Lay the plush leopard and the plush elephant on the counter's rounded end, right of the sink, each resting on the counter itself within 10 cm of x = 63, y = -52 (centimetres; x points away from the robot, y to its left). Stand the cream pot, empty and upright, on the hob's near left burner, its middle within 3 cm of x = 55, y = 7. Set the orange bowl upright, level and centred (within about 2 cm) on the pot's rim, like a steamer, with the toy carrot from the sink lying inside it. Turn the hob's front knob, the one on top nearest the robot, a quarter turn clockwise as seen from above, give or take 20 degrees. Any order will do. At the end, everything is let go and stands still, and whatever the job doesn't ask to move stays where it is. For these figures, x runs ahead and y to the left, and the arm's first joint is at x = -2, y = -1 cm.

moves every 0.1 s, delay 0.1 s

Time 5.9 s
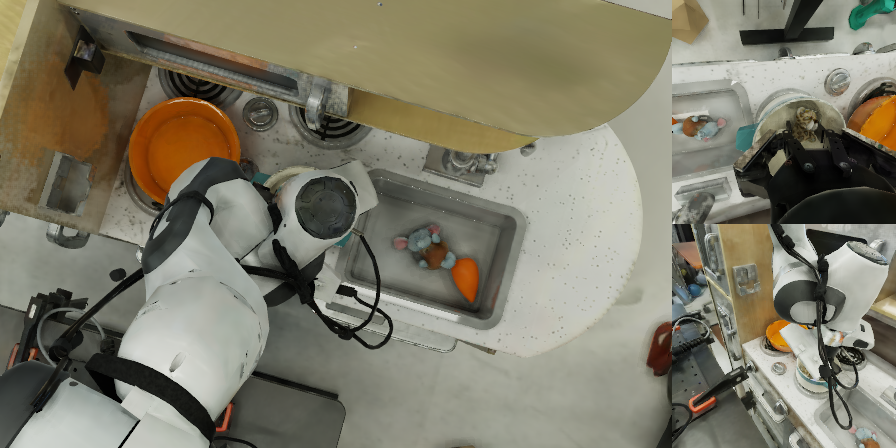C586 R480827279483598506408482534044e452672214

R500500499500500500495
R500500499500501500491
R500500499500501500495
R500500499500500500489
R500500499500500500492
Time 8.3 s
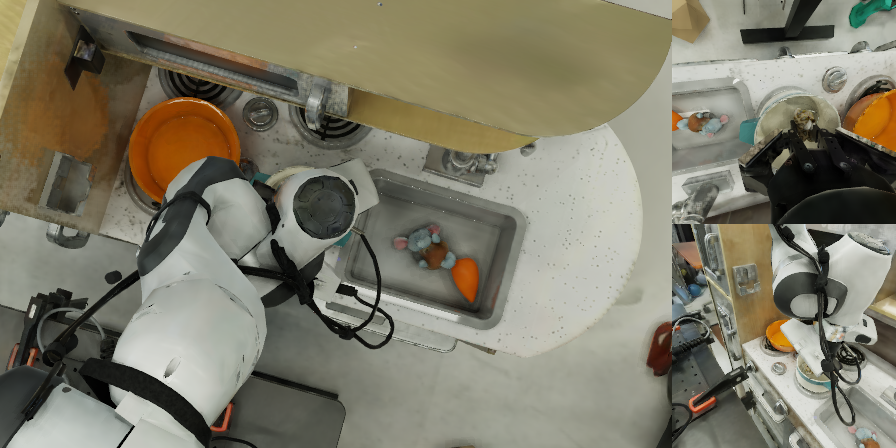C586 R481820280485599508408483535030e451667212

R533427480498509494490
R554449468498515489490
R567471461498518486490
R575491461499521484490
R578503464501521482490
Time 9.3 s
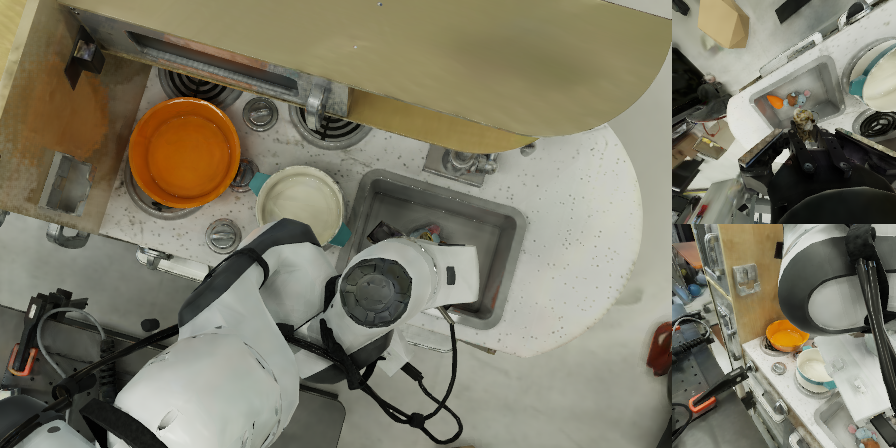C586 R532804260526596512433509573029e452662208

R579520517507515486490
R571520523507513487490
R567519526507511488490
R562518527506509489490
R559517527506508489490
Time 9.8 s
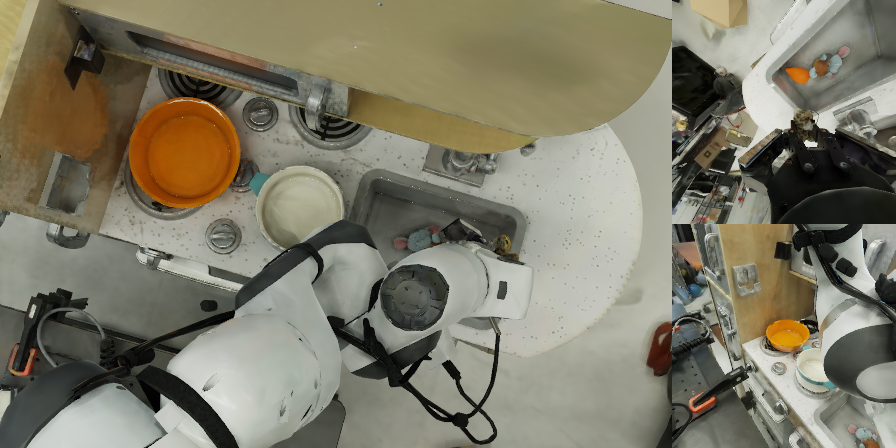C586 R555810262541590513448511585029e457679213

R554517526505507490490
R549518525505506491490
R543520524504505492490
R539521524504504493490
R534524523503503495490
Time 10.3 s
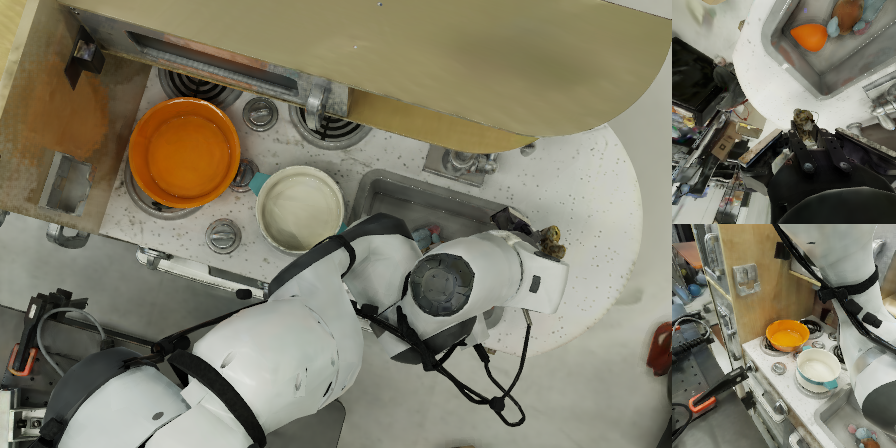C586 R572815265552585514458510590029e460696214

R529526522503502496490
R525528521502501498490
R522529520
R517525519
R512521518
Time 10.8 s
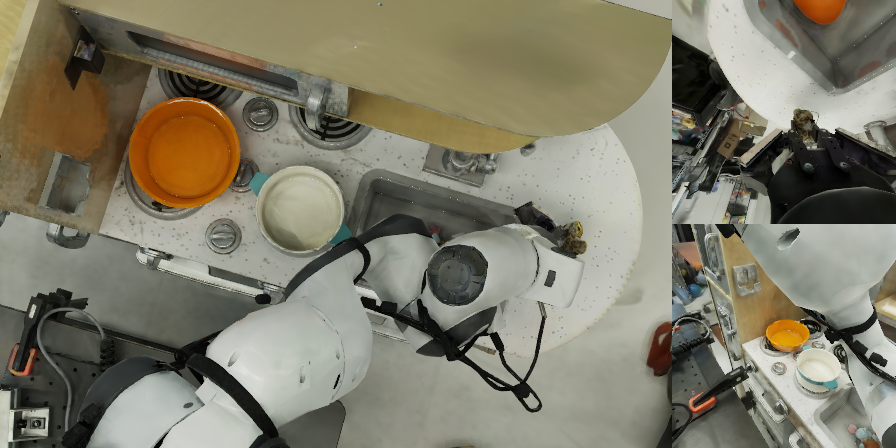C586 R580823267555583514462510592029e462712211

R507516518
R504513517501498500473
R502510516500498500473
R500508514500498500473
R499505513e503514492
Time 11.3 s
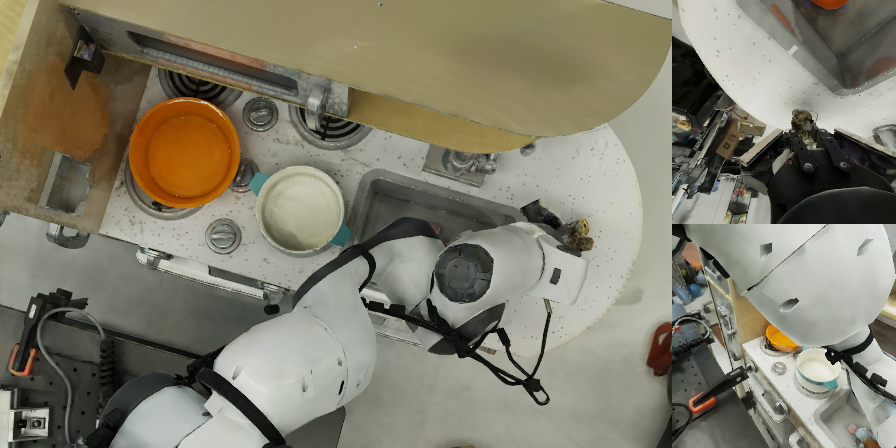C586 R583827269556582515462509592027e463721208

R498504512e503510493
R499502511499498501514
R499502510500498501511
R498501511500498501540
R498500510500498501540
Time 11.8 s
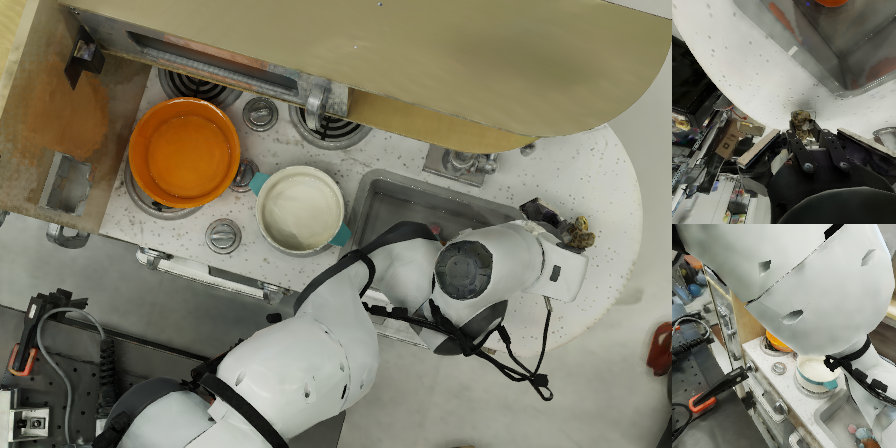C586 R583828270555582515462510592042e464723206

R499499508500498501534
R500498504500499500524
R501499501500499500515
R500500499500500500506
hold
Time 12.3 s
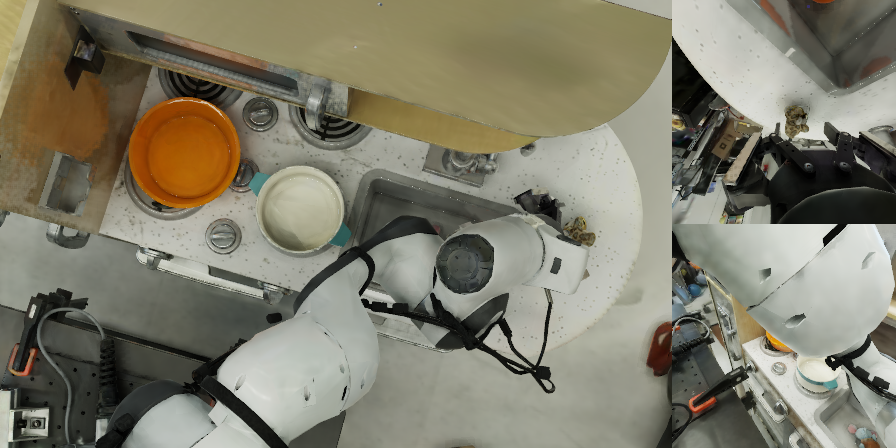C586 R583828272555582516461509591075e464723206

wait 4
R497494498
R495489497
R492484496
R490479494
R484474492499499500500
R479471491498498501500
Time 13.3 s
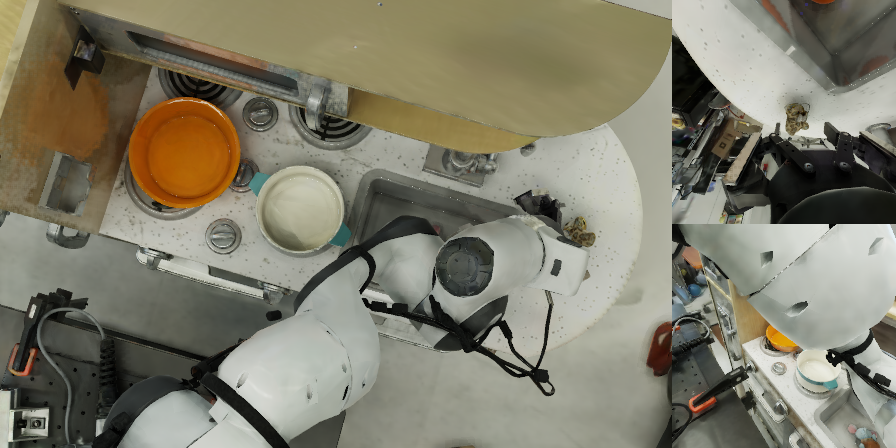C586 R582825272555582517460509591076e464719208

R475469489497498501500
R472468488497498502500
R467469487495496502500
R463470486494494502500
R457471485493490502500
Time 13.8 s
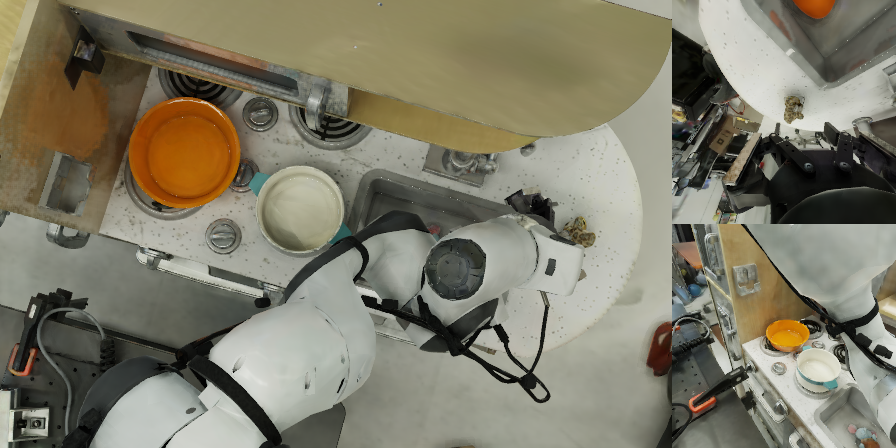C586 R576817272554583517455512588076e462704212

R452472485492487503500
R447474485490484504495
R444474485489482504495
R438475487488478504495
R433476487487475504500
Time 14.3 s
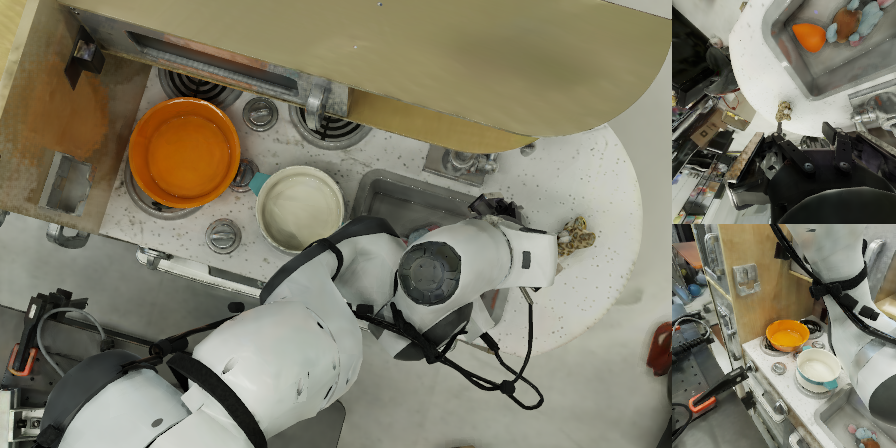C586 R562811271548586517437520575070e459687213

R427476487486471504500
R424475486486468504500
R420474486487465504494
R417473486487463504494
R416472485488462504493
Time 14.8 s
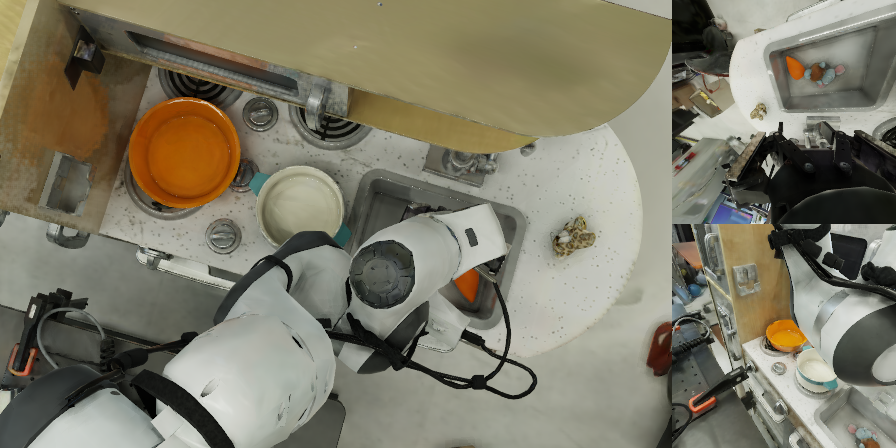C586 R538806272536591519411528537063e456670210

R416472484489461504500
R417473484490461504495
R418474483491461504500
R422477483492460504495
R426480483492460503500
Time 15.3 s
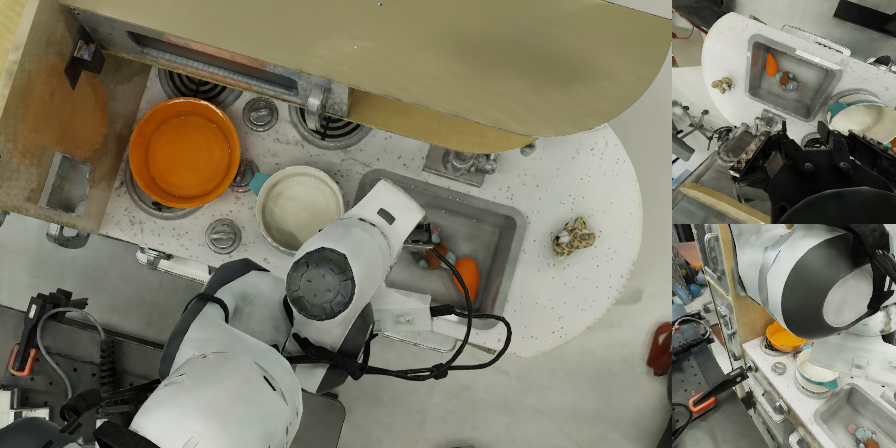C586 R509800273522595523405526484056e455656202

R432485484494460502495
R437489486494460502500
R441495488496460502494
R444498491497459502500
R447501492499459501494
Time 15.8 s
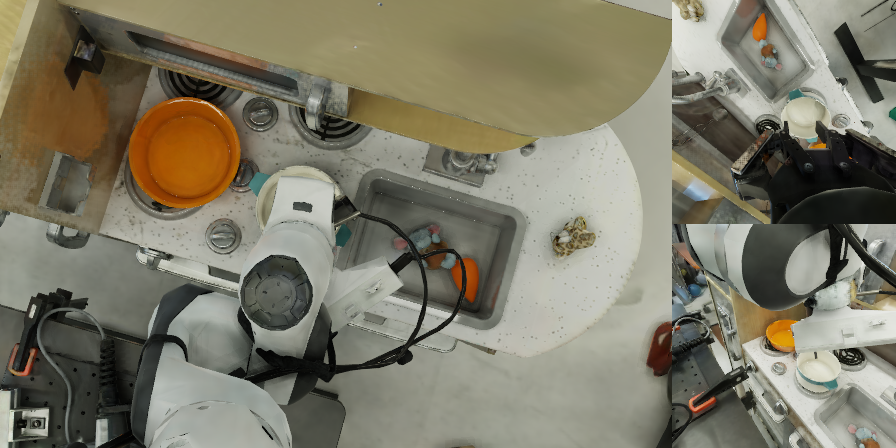C586 R486797273506597525427521435047e458650192

R448503494500459501500
R447506496501460501495
R446509498503460501500
R444512500504460502495
R442515501505460502500
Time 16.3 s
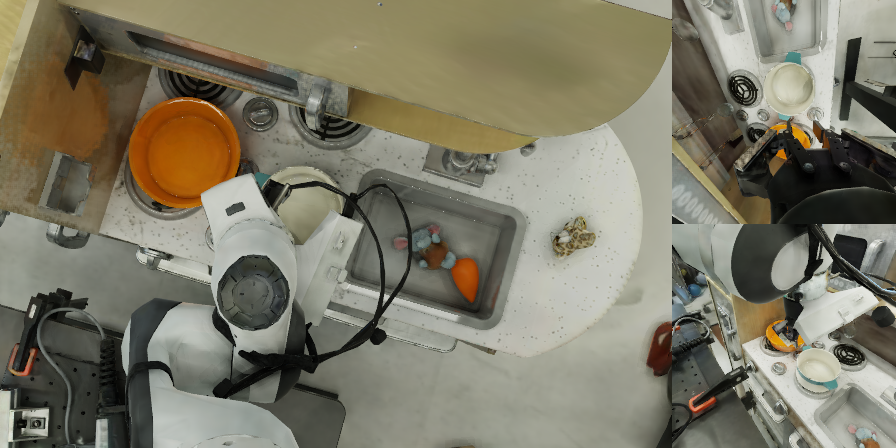C586 R468798274493596527471524407041e465653186

R443524504505466502500
R445533508505473502500
R455535509503483502500
R466533512503491501500
R481524510502497501500
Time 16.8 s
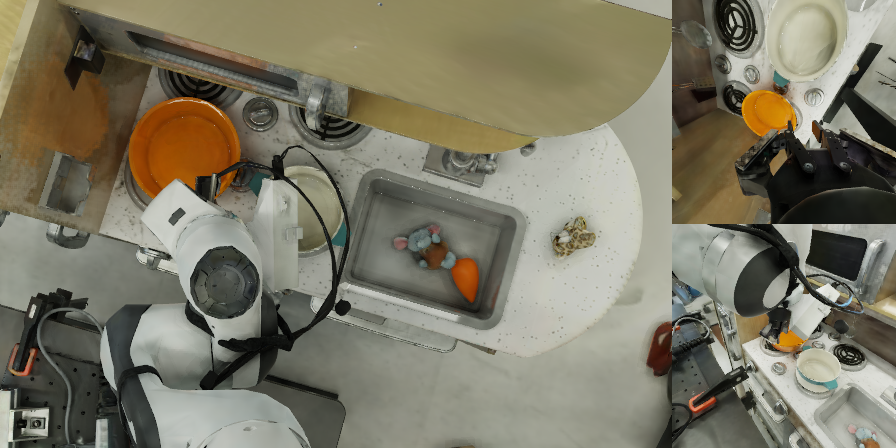C586 R450807276482595526503527404039e470661187

R490515506
R496507503
R499503500
R499503498
R497503498
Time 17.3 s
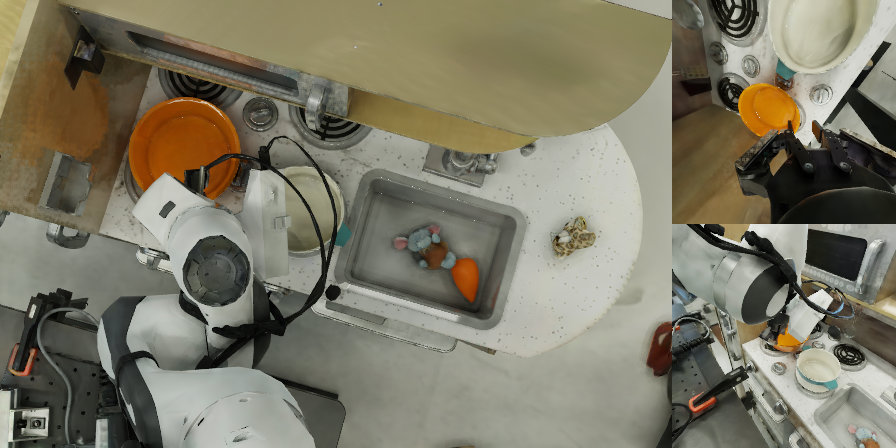C586 R449810278481595527504528404039e470664192

R496503498
R495502498
R495500498
R497499498
R499498498
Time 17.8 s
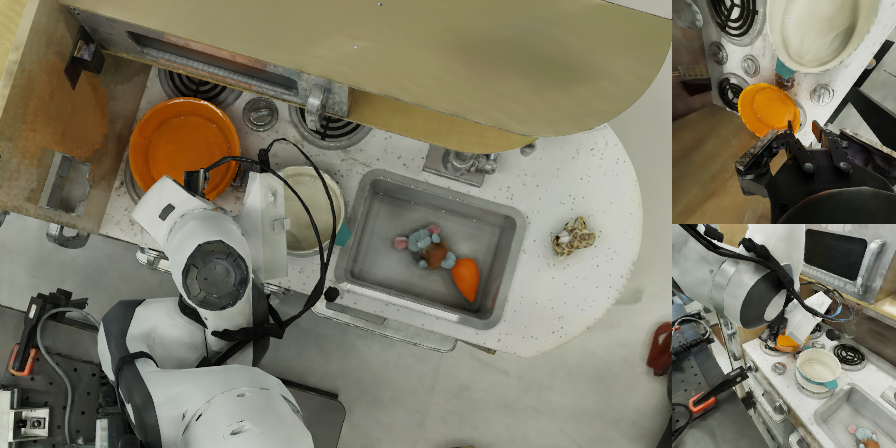C586 R448811278481594528504529404039e469665193

R500498498
R501498498
R501498498
R498509501
R495520505
R491534510
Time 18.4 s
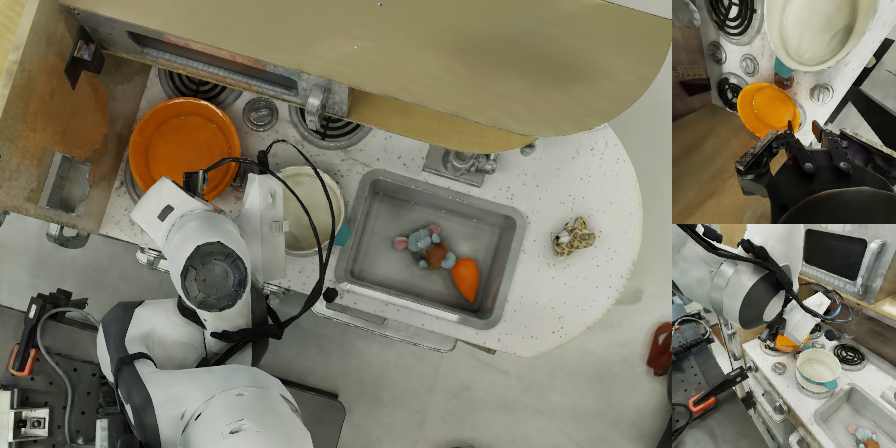C586 R447812277482594527503528404039e469666195

R487546516
R488546519
R490542520
R495530516
R500519513
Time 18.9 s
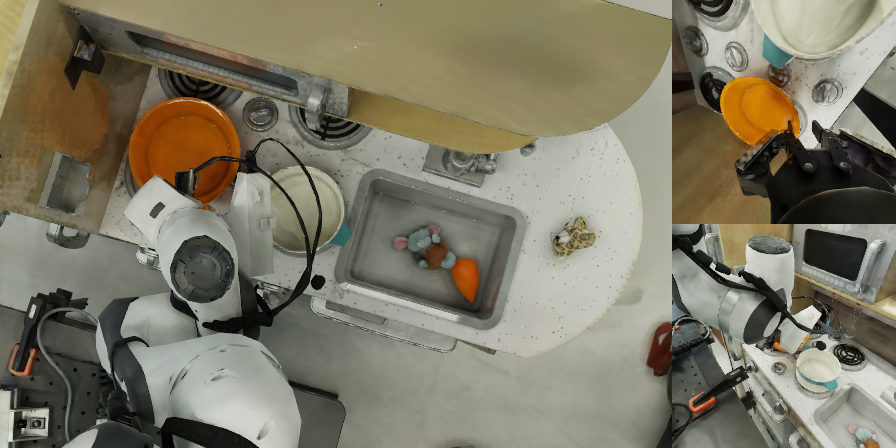C586 R442824280481595527503528404039e466673202

R503511510
R504507508
R503506507501500499487
R502506506501500499487
R501506505501500500481
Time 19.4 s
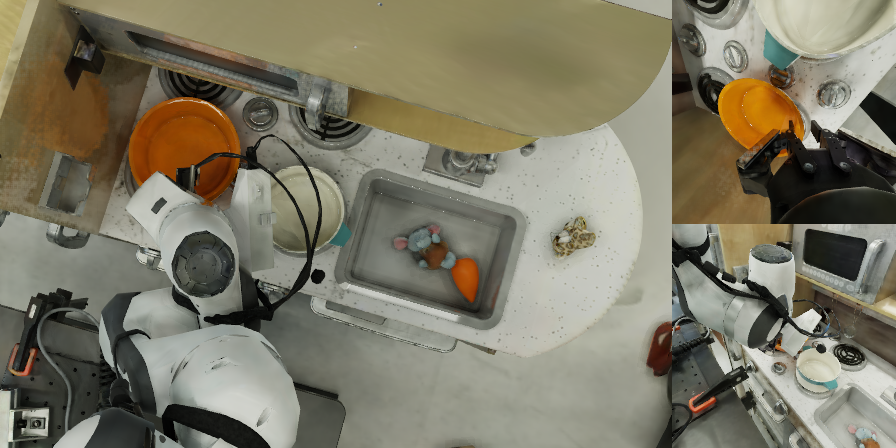C586 R443826281482594528503529404026e465676204

R499505503500500500490
R499504502500500500482
R500502501500500500491
R500500500500500500485
R501499499500500500493
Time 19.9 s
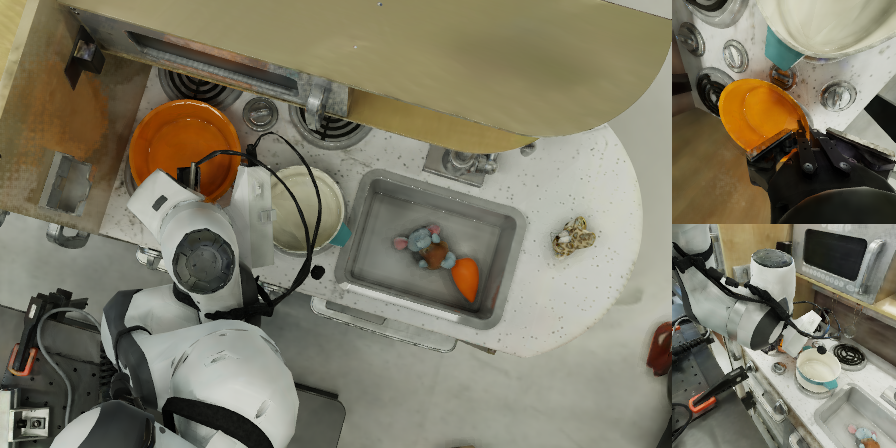C586 R443827282482594528503529404006e465678205

R501499499500500500494
R501499498500500500494
R501499498500500500494
R501499498
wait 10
R499500498
R499500498
R499500498
hold
hold
hold
hold
hold
hold
R501487498
R503475497
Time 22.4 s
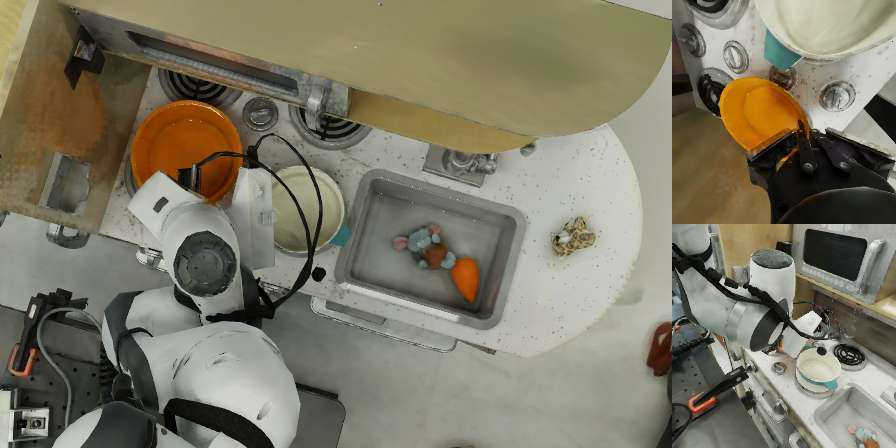C586 R443827282482594528503529404006e466676204

R505454494
R507435492500501499494
R518427484500508499494
R528426475499514498494
R540446467498524498494
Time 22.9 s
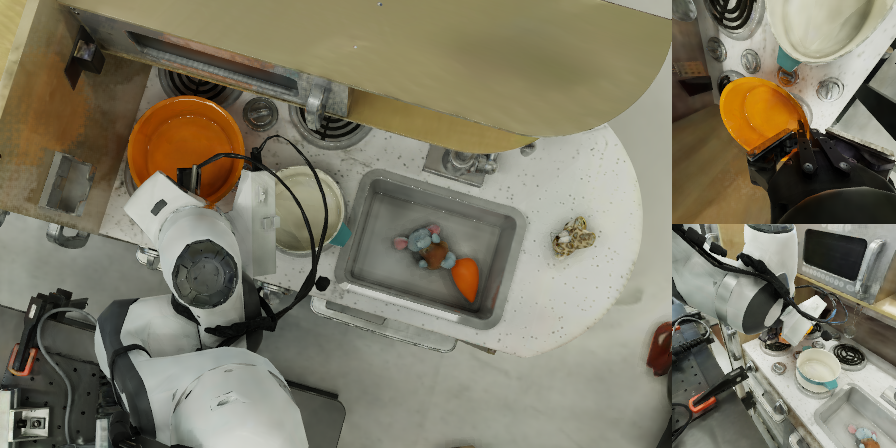C586 R447809279482593531497531405006e466665196

R546465465497531499494
R550479469499536499494
R552487475500539499494
R554490481501541499494
R556491486502541499494
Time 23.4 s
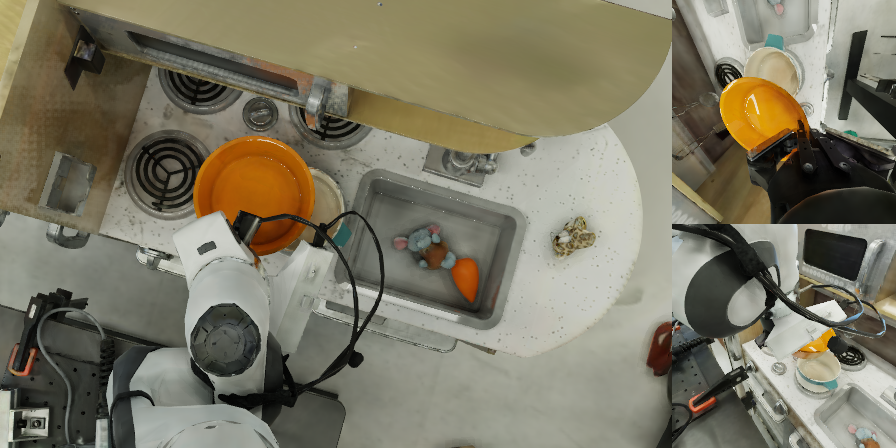C586 R467803264498595532456527415006e460651192

R559491489502541499494
R562493490502541499494
R565497491502541499494
R568501493502541499494
R571507497502540499494
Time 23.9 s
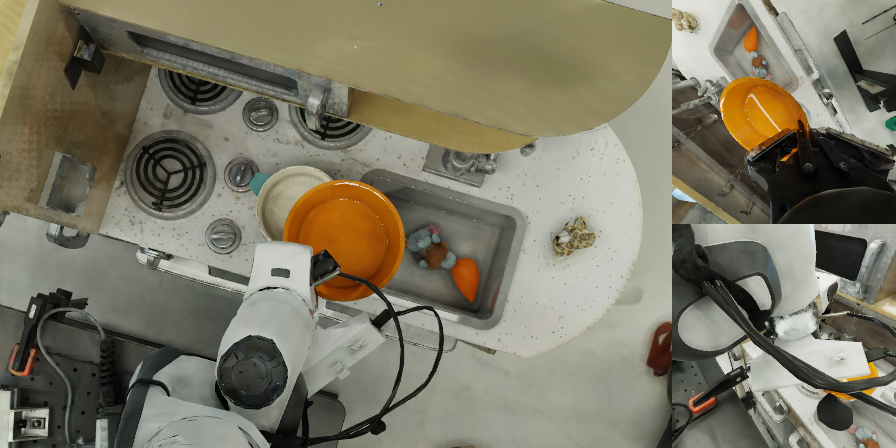C586 R491802255515595528418527450006e455650196

R575513501502539498494
R578521502501538499494
R580527503500537499494
R579529505500536500494
R578530506500534500494
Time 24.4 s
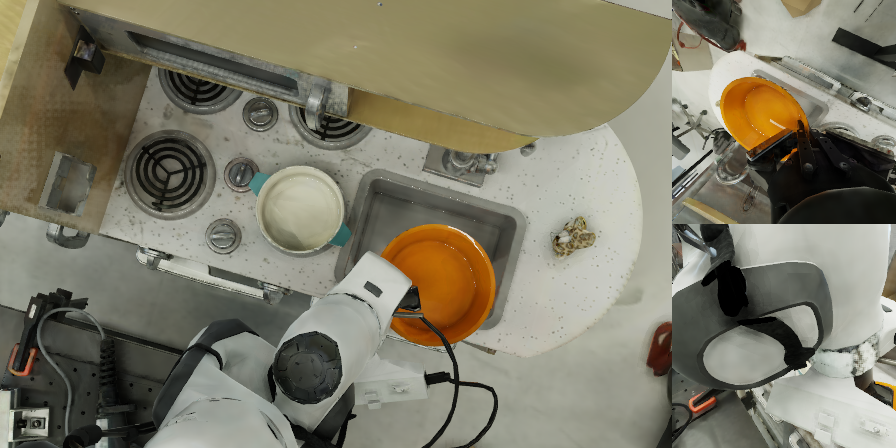C586 R518805250528594518404529497006e455655200

R574529507500531500494
R571528508500529500494
R566529508500526499494
R562531509500524499494
R555536509500521499494
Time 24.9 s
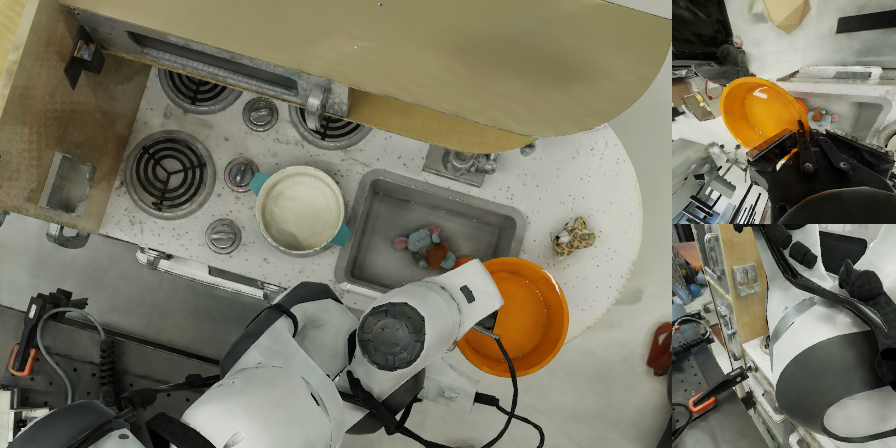C586 R543811247533594506410529533006e460668205

R551540510500518499494
R539548511501512500494
R529554512501507500494
R518548512501504500494
R512540511
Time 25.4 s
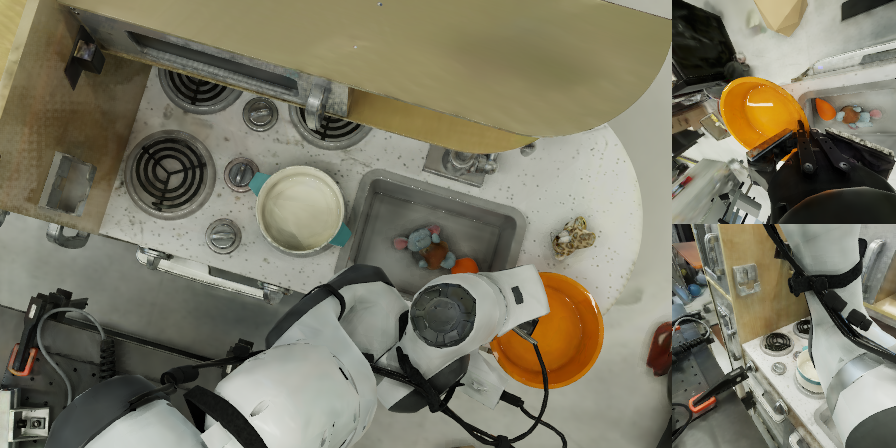C586 R556823245534594500417530547006e464682208

R509528512
R507520513
R506514512
R505512510
R503511509
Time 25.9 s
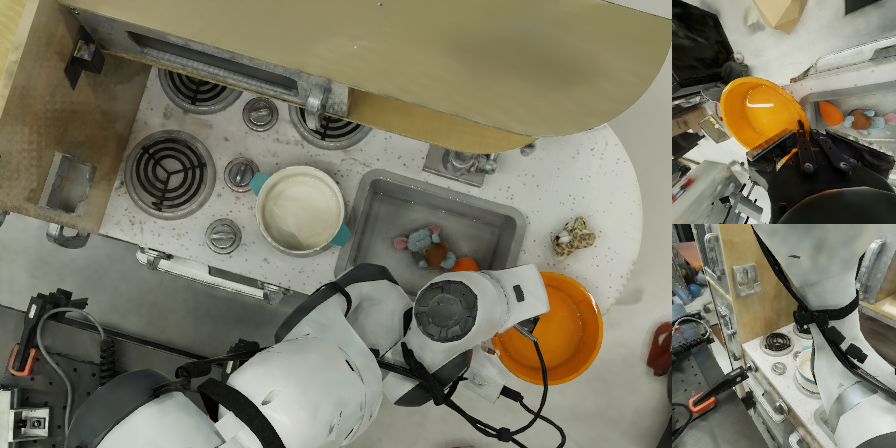C586 R558828246535594500418530548006e465689209

R502511508
R501511508
R501511508
R501509508500499501515
R501507507500499501515
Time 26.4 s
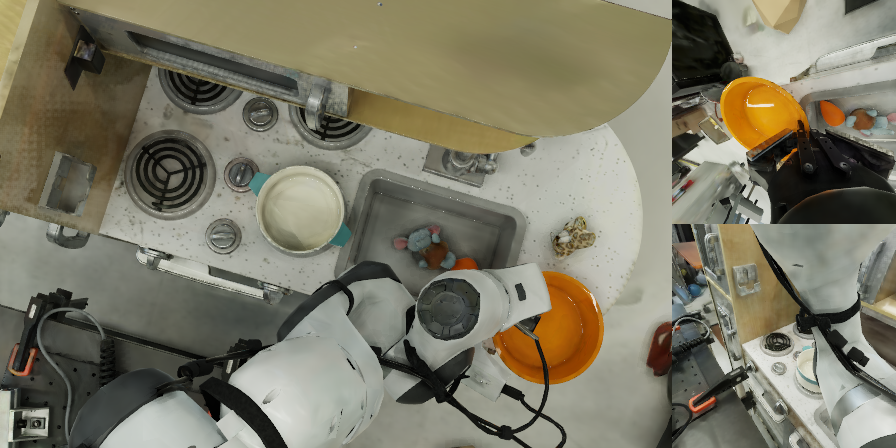C586 R558830247534594500418530548006e465691209

R500503506500499501535
R500501503500499501526
R499499501500499500517
R499499499500499500508
R499499498
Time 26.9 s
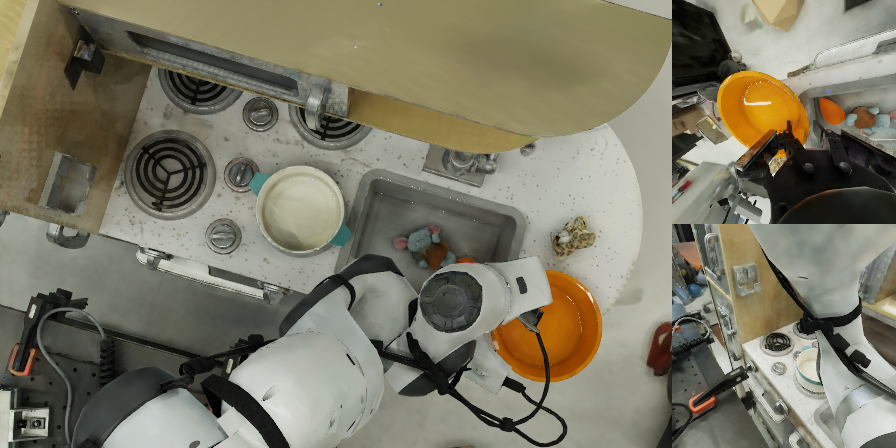C586 R559831249534594500417530548042e465693209

R499499498
R499499499
R499499499
R499499499
R498499499
R498499499
R498499499
R499499499
R499499499
R499498499
R499498500
R499498500
R500498500
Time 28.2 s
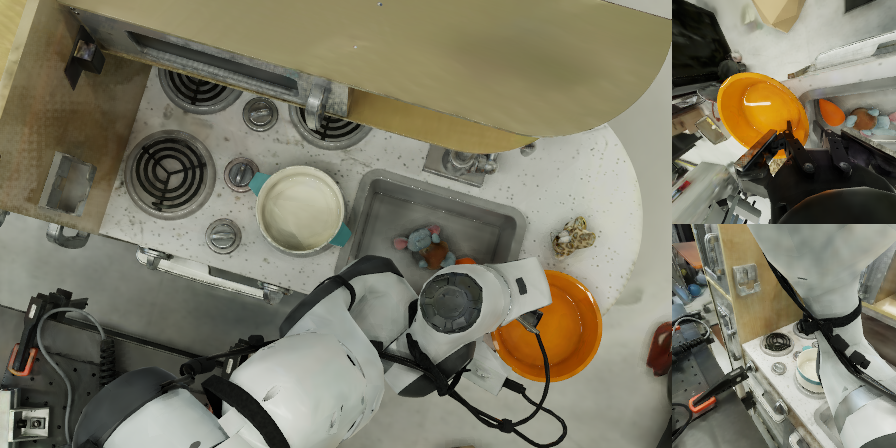C586 R558832248533594500417530548042e465693209

R500498500
R496487500
R492477500
R485460500
R478445500
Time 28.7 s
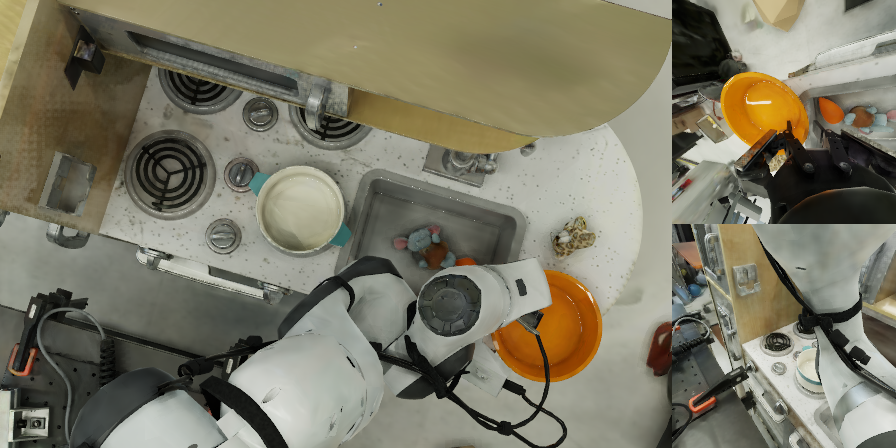C586 R558827249534594501417529548042e464688209

R463440501496490504500
R450440501493481506500
R442452500491472509500
R438464498489467511500
R440474497489464511500
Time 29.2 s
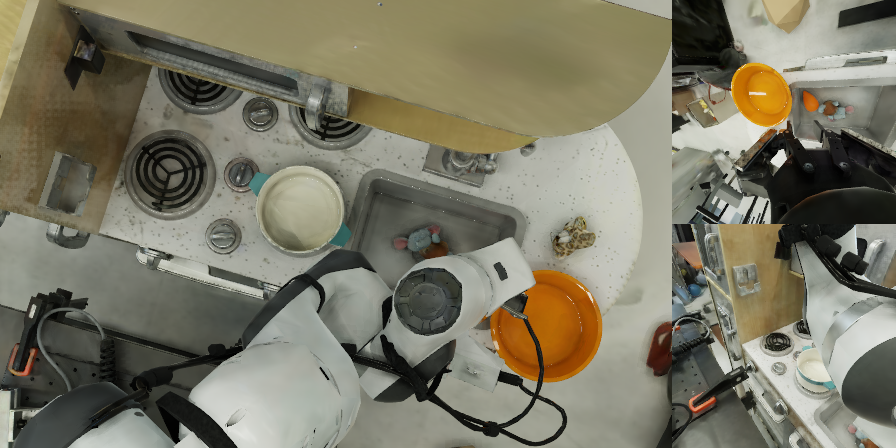C586 R543809253528596504407527525042e460668206

R444479496490463511500
R448482496491463510500
R450482497492462510500
R452483498493462509495
R453483498494462509495
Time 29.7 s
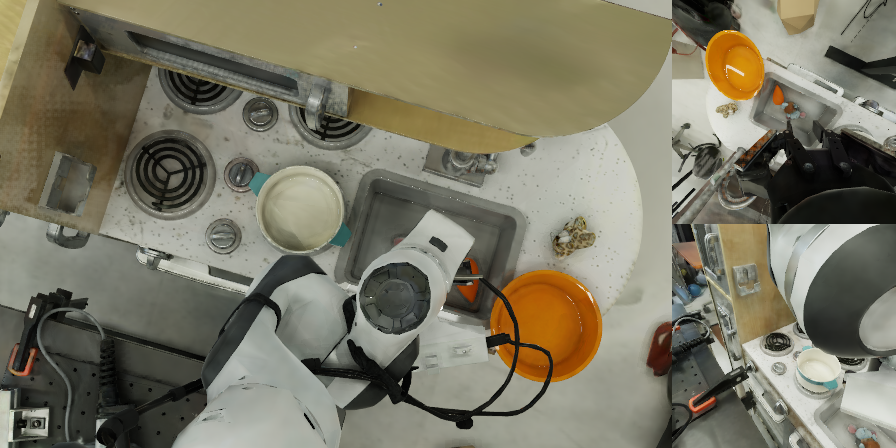C586 R521802256514599506405515474040e459655197

R454487499496462509500
R454491499497462508500
R455499501498462508500
R456506502499462508500
R457514504500462507500
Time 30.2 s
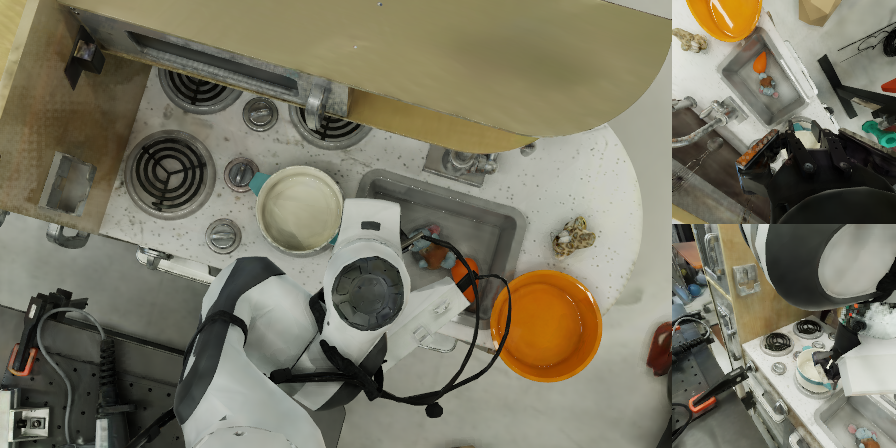C586 R501799259499600509429506429037e461650189

R458520507501463507500
R463524508502467506500
R468526509502470506500
R478524507502478505500
R487520505501483504500
